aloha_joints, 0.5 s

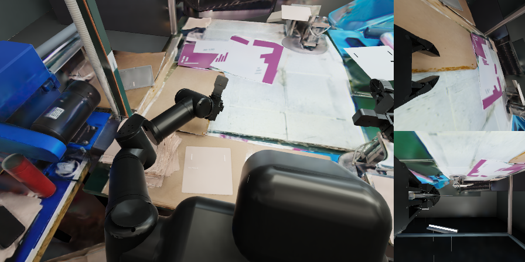R joints -130 -70 144 -107 -15 22 -23, 656 -371 308, 99 13 0, 0 0 100, 2. L joints 115 151 117 -72 79 45 44, 702 193 45, 74 10 -66, -8 -97 -23, 59. Camera -64 100 802, 61 13 -78, 21 -98 0
[2.007, 2.629, 2.048, -1.255, 1.370, 0.782, 0.767, 0.62, -2.271, -1.219, 2.507, -1.863, -0.262, 0.379, -0.399, 0.02]

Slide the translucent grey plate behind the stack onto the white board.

[2.028, 2.628, 2.038, -1.238, 1.350, 0.750, 0.750, 0.64, -2.271, -1.219, 2.507, -1.863, -0.262, 0.379, -0.399, 0.00]
